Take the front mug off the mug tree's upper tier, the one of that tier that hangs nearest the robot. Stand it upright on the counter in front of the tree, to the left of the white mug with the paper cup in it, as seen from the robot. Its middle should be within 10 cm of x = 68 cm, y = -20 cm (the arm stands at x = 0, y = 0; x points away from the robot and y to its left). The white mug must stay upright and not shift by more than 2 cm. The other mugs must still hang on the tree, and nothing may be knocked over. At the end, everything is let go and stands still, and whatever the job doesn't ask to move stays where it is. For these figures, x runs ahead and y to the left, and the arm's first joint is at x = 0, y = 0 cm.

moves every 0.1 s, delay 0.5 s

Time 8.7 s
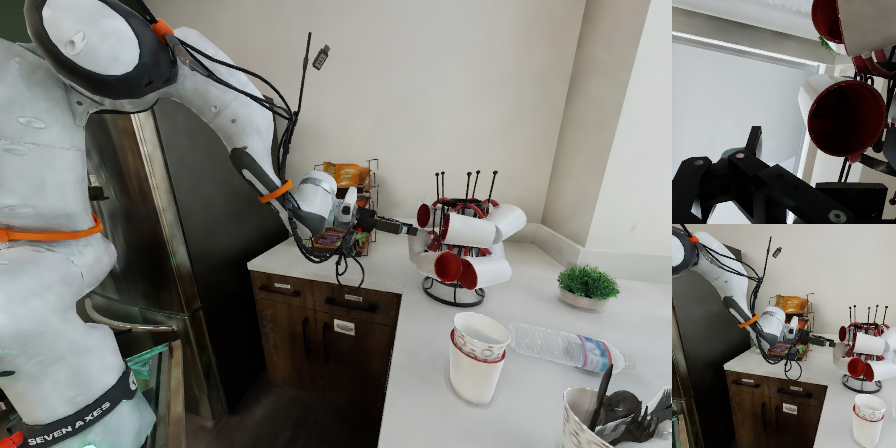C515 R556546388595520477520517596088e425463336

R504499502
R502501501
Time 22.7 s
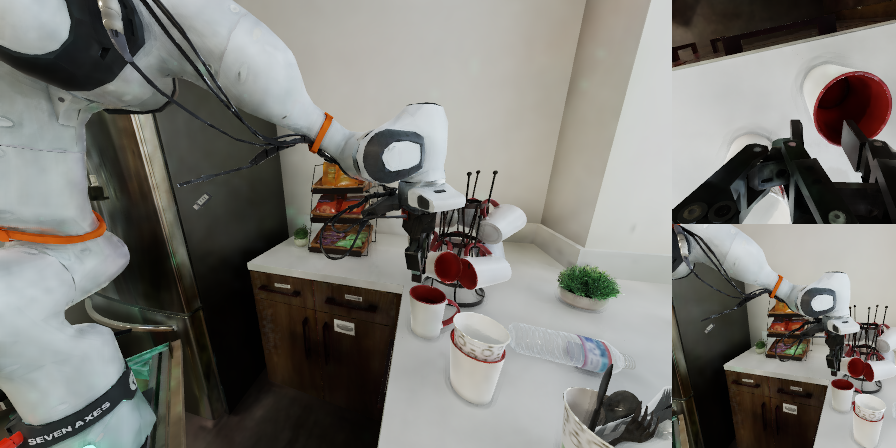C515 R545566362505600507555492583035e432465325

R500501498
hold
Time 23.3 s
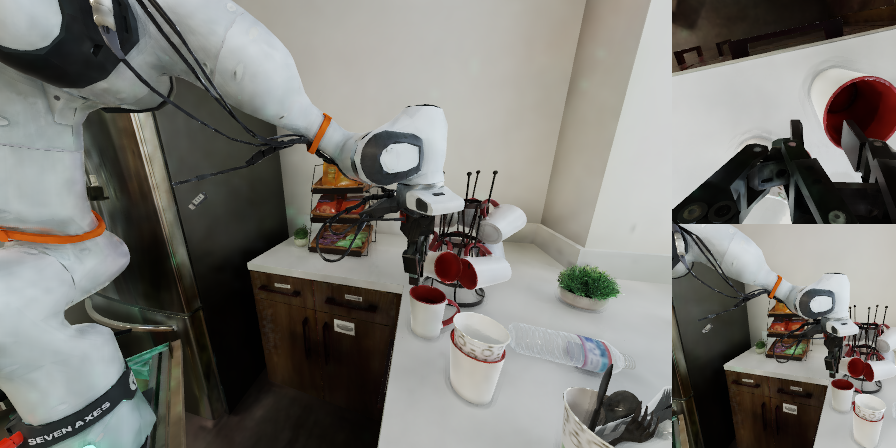C515 R544568360503600506555493583035e432465324

hold
hold
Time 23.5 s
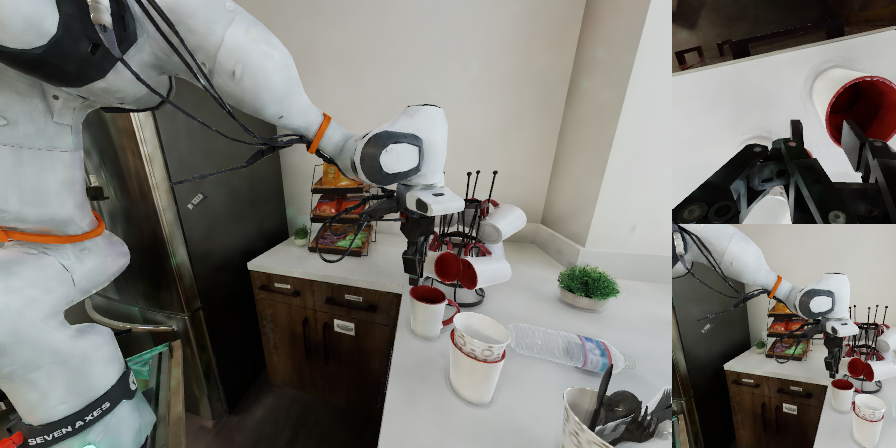C515 R544567360504600507555492583035e431464324

hold
hold
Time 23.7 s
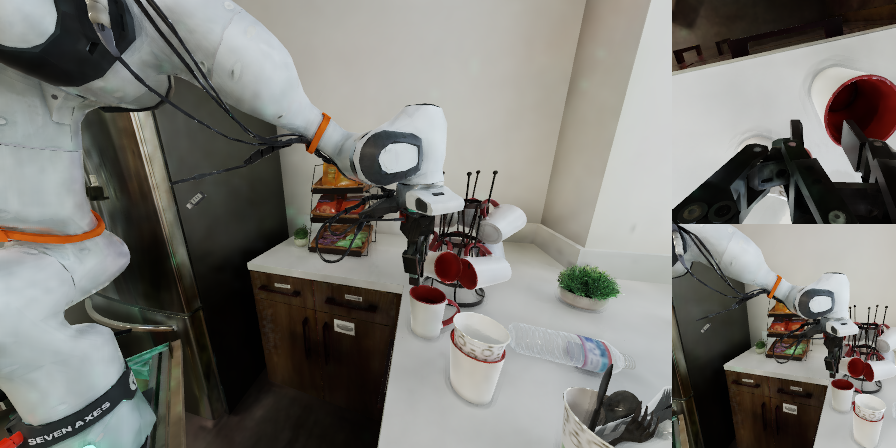C515 R544567360505600507555492583035e431464324

hold
hold
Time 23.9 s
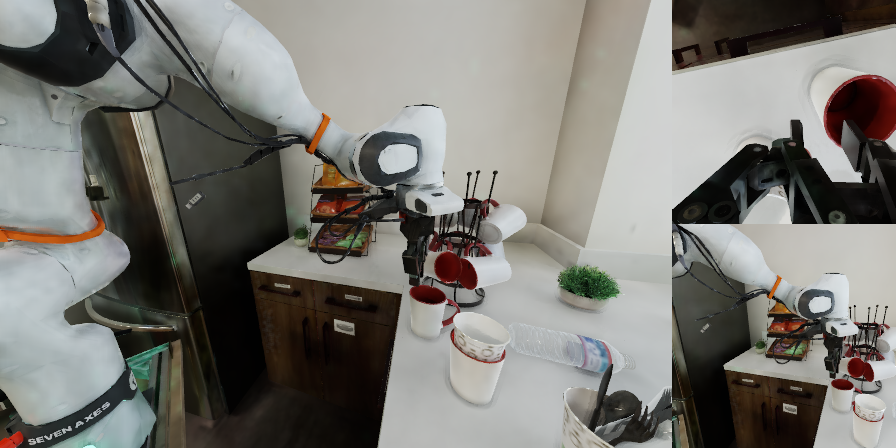C515 R544567361505600507555492583035e431464324

hold
hold
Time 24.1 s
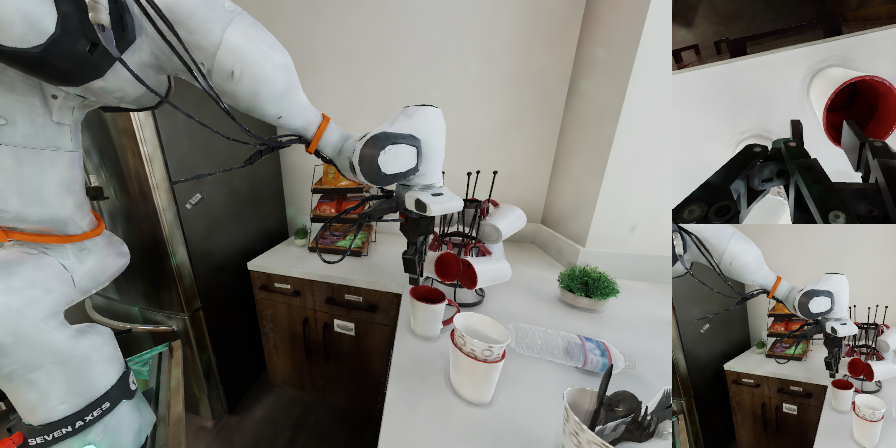C515 R544567361505600507555492583035e431464324

hold
hold
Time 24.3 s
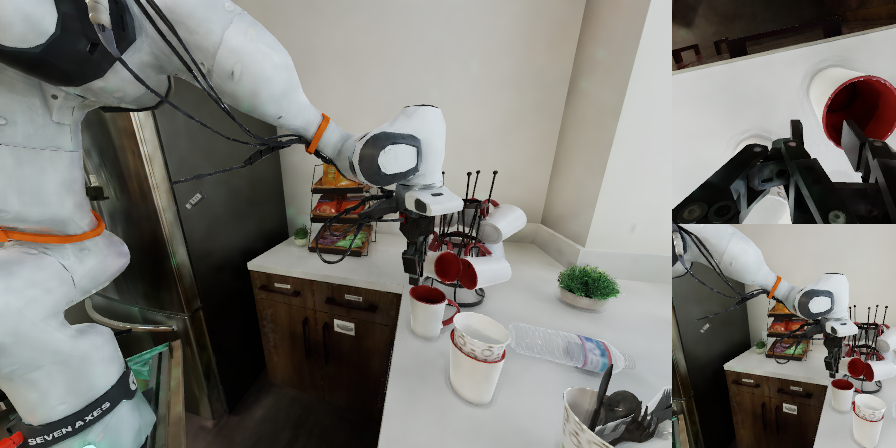C515 R544567361505600507555492583035e431464324

hold
hold
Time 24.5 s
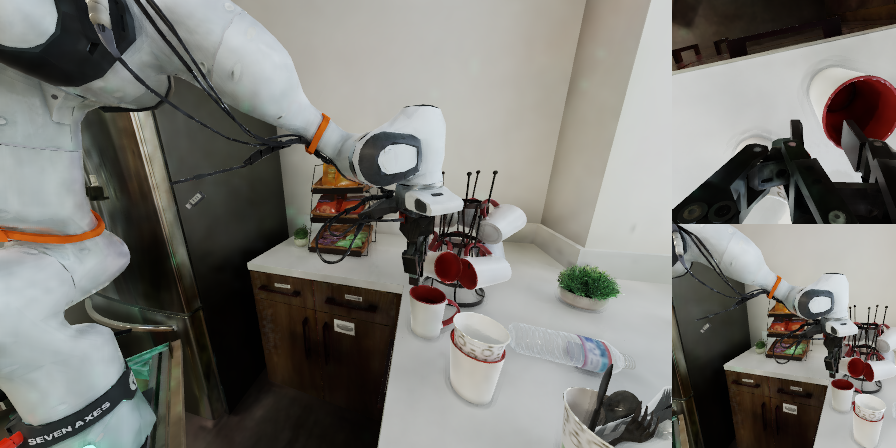C515 R544567361505600507555492583035e431464324

hold
hold
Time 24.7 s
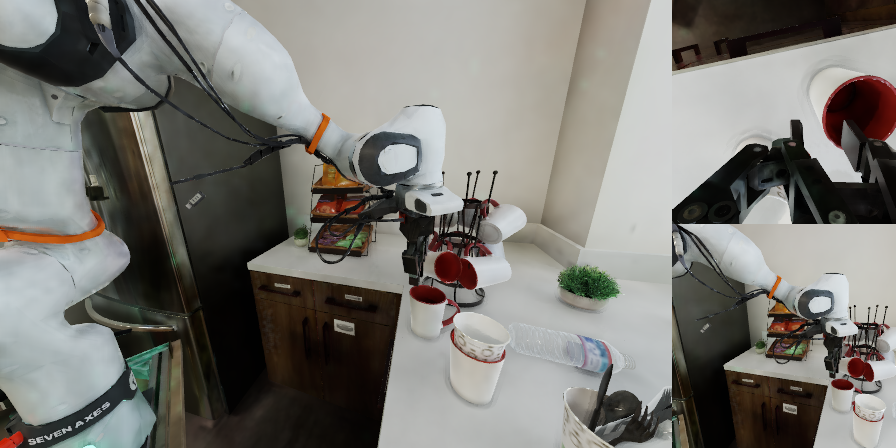C515 R544567361505600507555492583035e431464324

hold
hold
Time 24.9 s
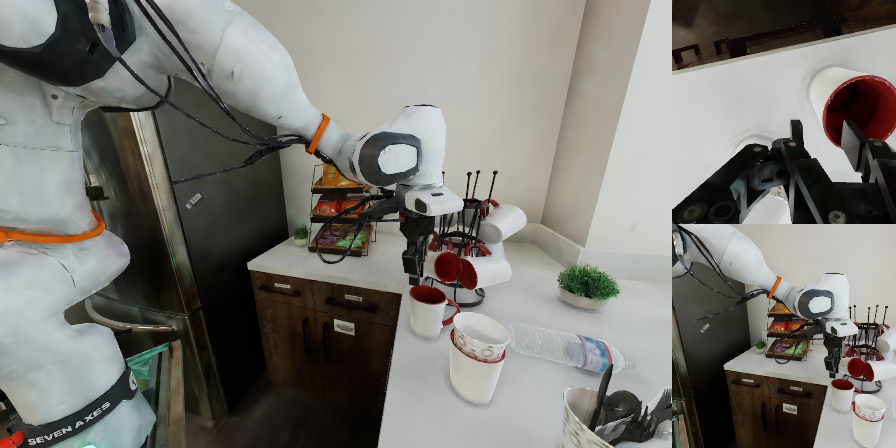C515 R544567361505600507555492583035e431464324

done
